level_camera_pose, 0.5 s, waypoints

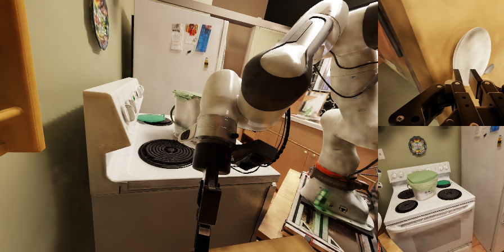R 57 255 183, -7 76 -64, -10 -65 -76, 17. Camera 305, 4 30 95, 99 -13 0
R514564296493576436490435424017

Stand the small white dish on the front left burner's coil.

R516566297492575435491434425017
